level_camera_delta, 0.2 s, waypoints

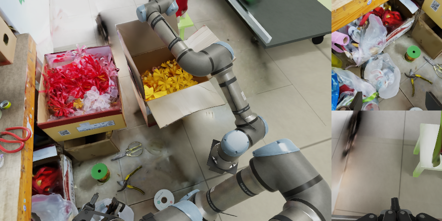R -93 785 1218, -21 85 48, 91 0 40, 0. L -190 670 11, -45 87 18, 37 0 93, 87. Camera 1299, 0 86 51, 100 0 0

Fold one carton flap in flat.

R496526511499500500500 L500500500500500500501
